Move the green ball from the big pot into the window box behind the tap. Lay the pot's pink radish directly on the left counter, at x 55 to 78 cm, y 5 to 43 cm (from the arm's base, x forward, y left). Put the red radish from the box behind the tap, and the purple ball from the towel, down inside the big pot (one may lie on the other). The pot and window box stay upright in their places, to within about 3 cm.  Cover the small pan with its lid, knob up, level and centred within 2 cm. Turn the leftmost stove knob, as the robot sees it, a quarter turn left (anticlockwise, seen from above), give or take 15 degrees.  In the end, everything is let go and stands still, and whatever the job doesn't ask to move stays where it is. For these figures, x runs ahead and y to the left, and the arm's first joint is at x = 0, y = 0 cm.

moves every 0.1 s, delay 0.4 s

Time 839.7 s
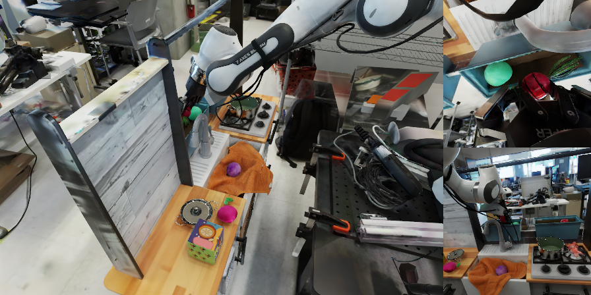C541 R469633457456589510450485415052e594530402

R509496497502501498490
R505502498
R502502499
hold
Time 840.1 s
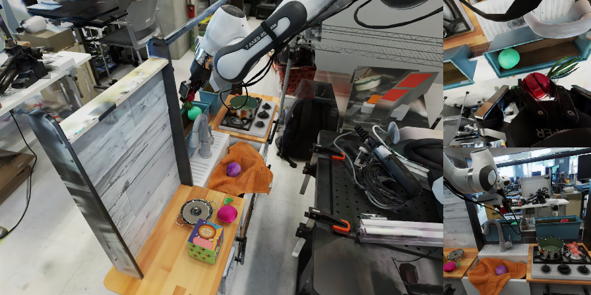C541 R474619460456588518448491415052e596517400

hold
R498498500
R498498500
hold
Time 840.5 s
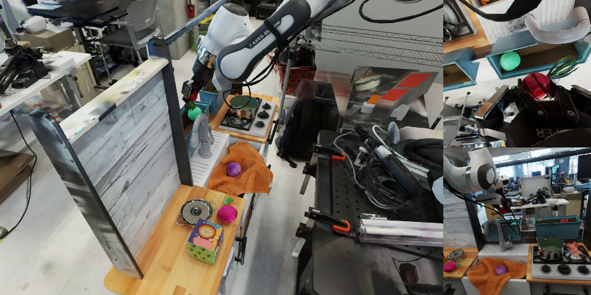C541 R476619459457588518448492415052e597514400

hold
hold
hold
hold
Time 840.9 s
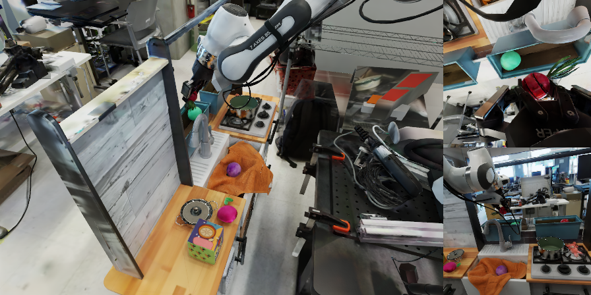C541 R476619459457588520447493415052e597514399

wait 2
R511500509502501498490
R522499519504501497490
R533498527506501496490
R539497529507501496490
R542496528507501496490
R531497517504501497490
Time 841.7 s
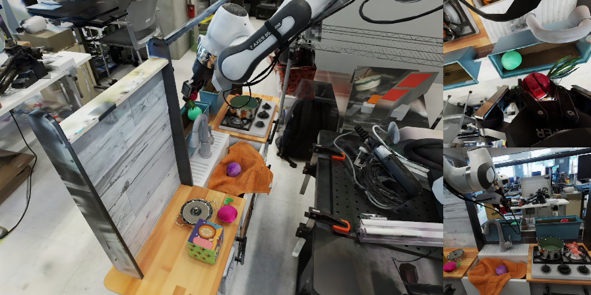C541 R477619460458588521447495415052e597514399

R531499517504501497490
R531501519504500497490
R535503524506500496490
R528503518504500497490
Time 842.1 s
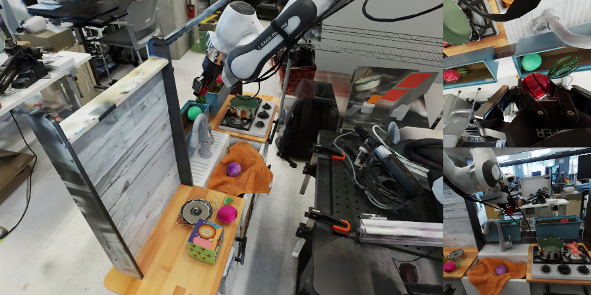C541 R487619470462588528446504416052e599511400

R527505519504497494490
R527507521505495492490
R530510527506493489490
R525510520504494490490
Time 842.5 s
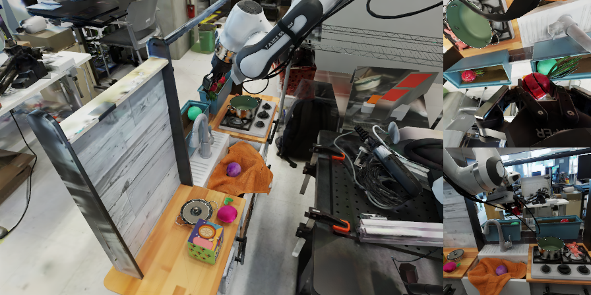C541 R496619478467588533445511417052e601509400

R524514523504493489490
R524518525505492488490
R525521531506491486490
R518519526504493489490
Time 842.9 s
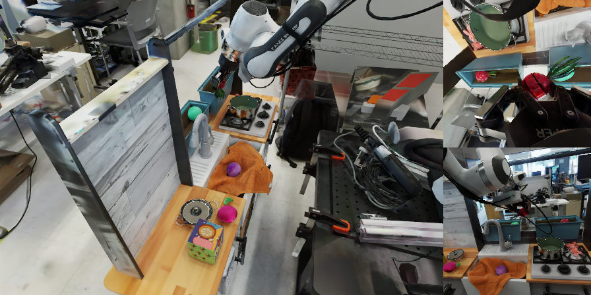C541 R505620487472588539448520417052e602509401

R516520528504493489490
R516521531505492488490
R520523536506491486490
R514520530505493489490
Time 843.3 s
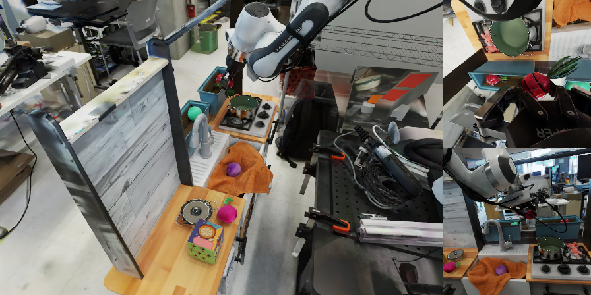C541 R512623493479588542454529416052e602509402

R515522531505493489490
R516523533505492488490
R520525537506492486490
R514521529504493489490
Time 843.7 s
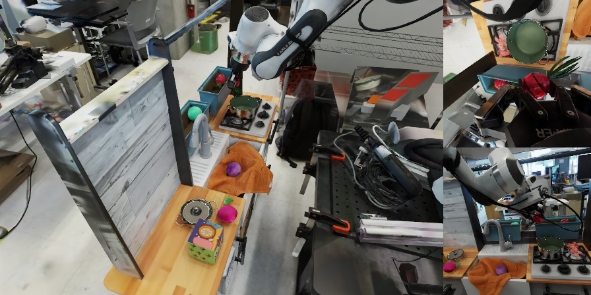C541 R519626501486588546462538416052e602513404

R513524529505493488490
R514527529505492487490
R511535525504493489490
R508542520502495493490
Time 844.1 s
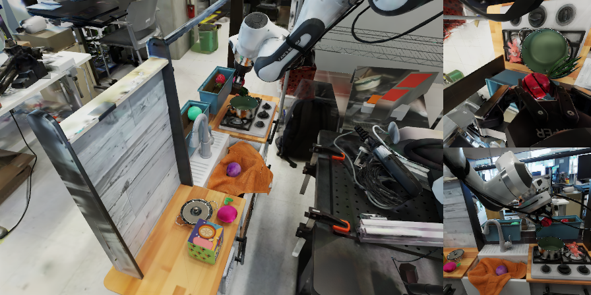C541 R525631510493586551470547417052e601518406

R503545511501496496490
R499544506500497497490
R498540503500497498490
R497534502
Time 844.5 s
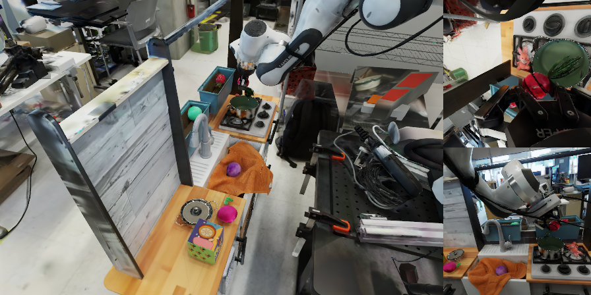C541 R531636517499584555478553418052e600525408

R496526502
R496522502
R495521502
R495518502
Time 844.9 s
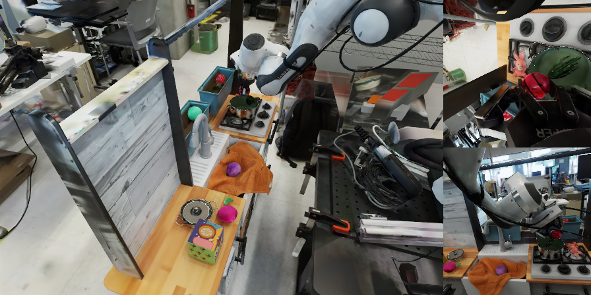C541 R532647517501584555481554418052e599533409

R495518501
R495518502
R495518502
R495518502
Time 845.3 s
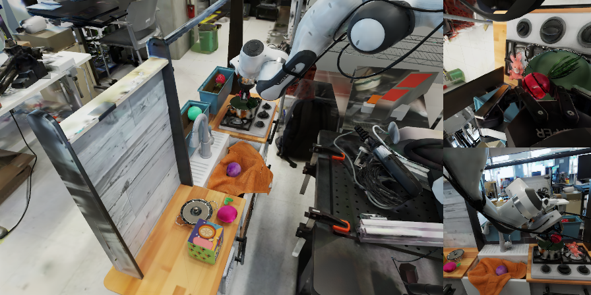C541 R533651517502584555482554418052e599537410

R495519502
R495518502
R495516502
R495513502
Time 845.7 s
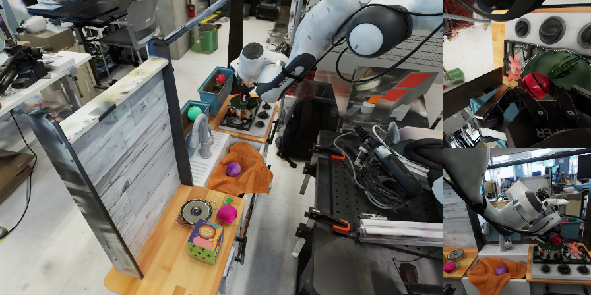C541 R533653517502584555483554418052e599539410

R495511502
R496510502
R496510501500499502514
R497510501500499502510
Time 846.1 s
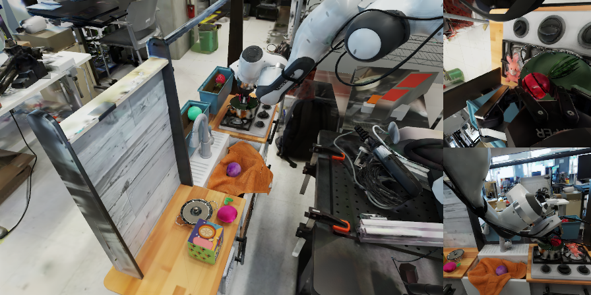C541 R533656517502584555483554418052e599541410

R498508501500500502510
R499504502500500502505
R500501502
hold
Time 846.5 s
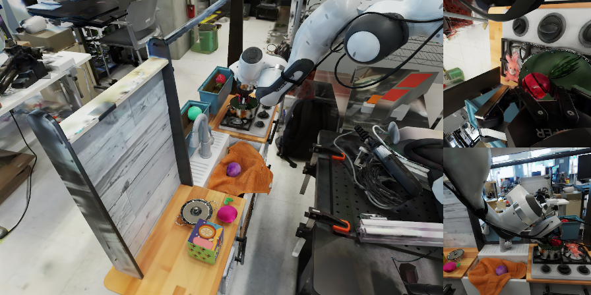C541 R532657517501583555483554418055e599543410

hold
hold
hold
hold
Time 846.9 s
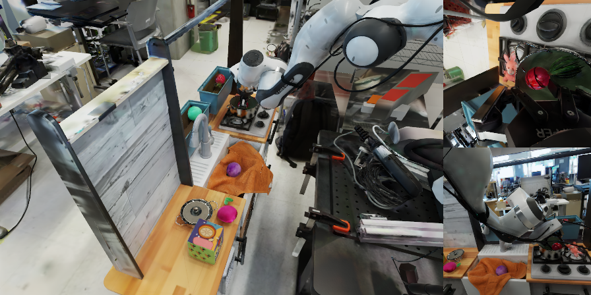C541 R531659518499583555483554418063e599545410

hold
hold
hold
hold
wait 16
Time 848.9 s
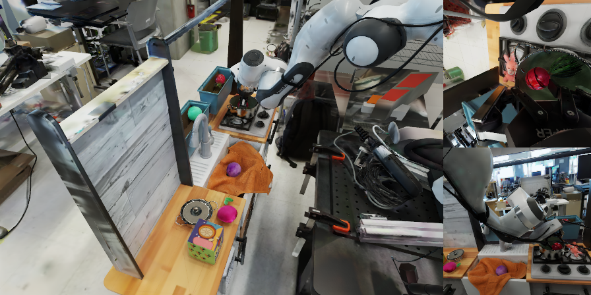C541 R531659518499583555482554418063e599545410

hold
hold
R499485498
R499470496
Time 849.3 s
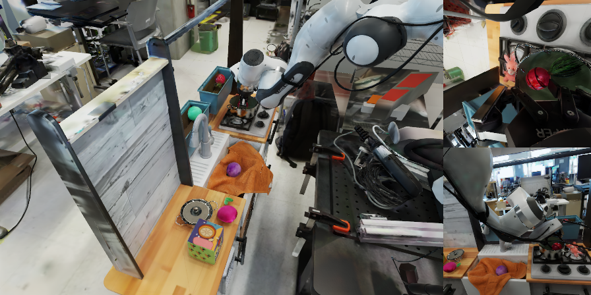C541 R532658517499583555482554418063e599544410

R498466482497500500500
R499467469495501500500
R500474458493502500500
R502486450491502500500
R504496446490503500500
R505502444489504501500
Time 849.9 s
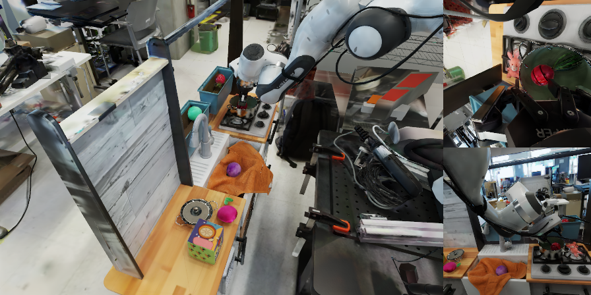C541 R530652516498584555482554418063e599538409

R506502458492504501500
R505502459492504501500
R504501459492505501500
R502502454491505502500
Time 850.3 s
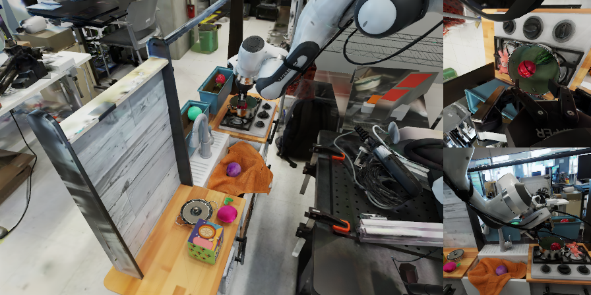C541 R529648501498588547481546413063e598526405

R502500464493505502500
R502501463493505502500
R501503461493506502500
R500505456492506502500
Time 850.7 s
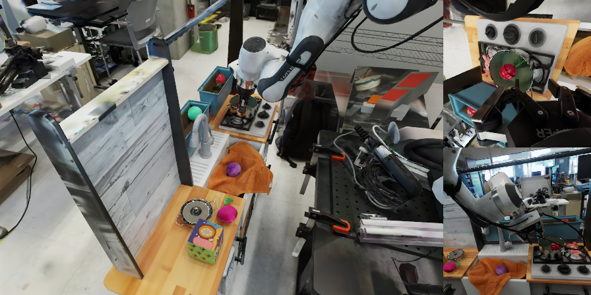C541 R529649490498591540480539410063e598520403

R499504466493505501500
R498507467493505502500
R497510467493506502500
R496515463491506502500
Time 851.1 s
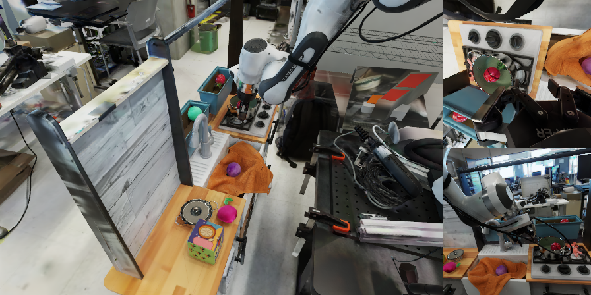C541 R529651478498594533478532408063e598516402

R496512472493506501500
R494515473493506502500
R492520474492506502500
R490526471491506502500
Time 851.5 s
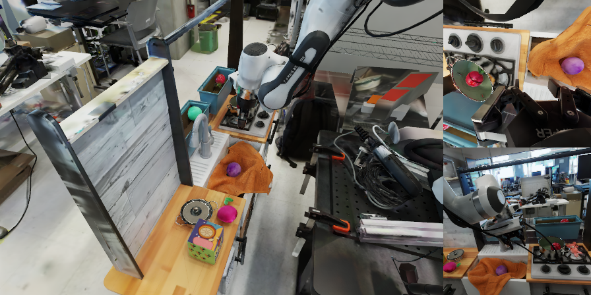C541 R527654466497597526476524406063e598514400

R492524479493506501500
R490528481493506501500
R489529484493506501500
R487529486493506501500
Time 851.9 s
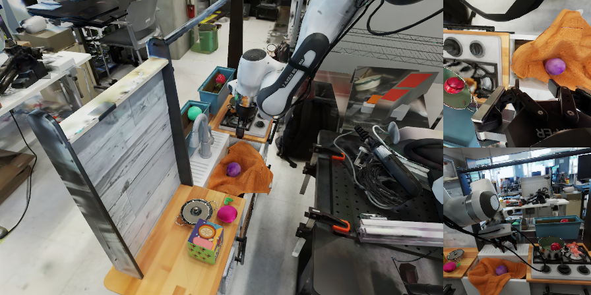C541 R525658455496598518473516405063e598514400

R486528490494505501500
R487524496496505501500
R488521499497504501500
R488518500497504501500
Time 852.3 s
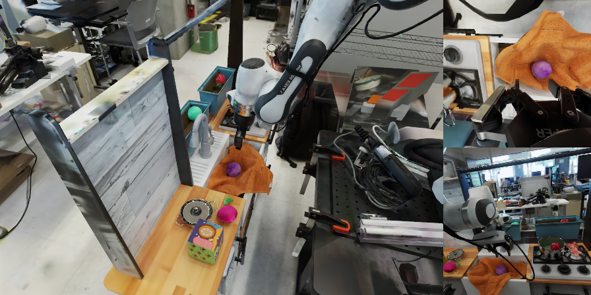C541 R524665446496599510471509405063e597517401

R489516501497504501500
R489515502497504500500
R490514503498504500500
R491514504498503500500
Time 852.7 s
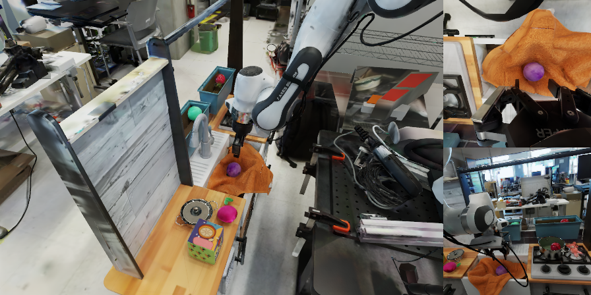C541 R522670441495600506469504405063e596521402

R492514503498503500500
R492513504498503500500
R493510506498503500500
R494508508499503500500
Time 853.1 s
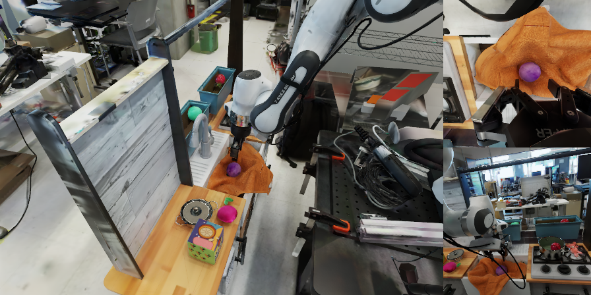C541 R521672439494600504468502405063e596524403

R494507509499503499500
R495507509
R495507509
R495506508
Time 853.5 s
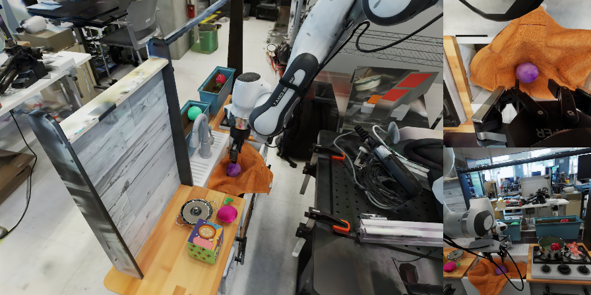C541 R520674437494600502468500405063e596525403

R495504507
R496501505
R497499502
R499498500
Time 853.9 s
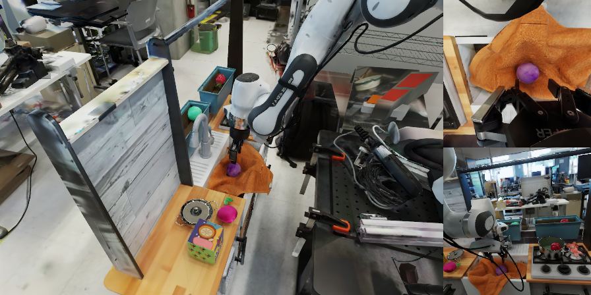C541 R520675438495600502467500406063e596527403

R500498499
R501498499
R502499499
R502499500
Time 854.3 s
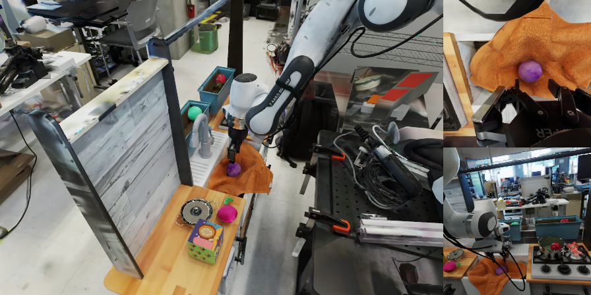C541 R519676440495600502466500406063e596529404

R502499500
R502499500
R502499500
R502499500
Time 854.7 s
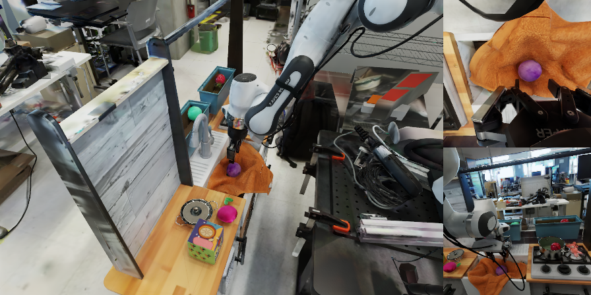C541 R518676439495600501465499406063e596529404

R502499500
R502499500
R502499500
R502499500
R502499500
R502499500
R501498500
R501498500
R501498500
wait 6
R498512500
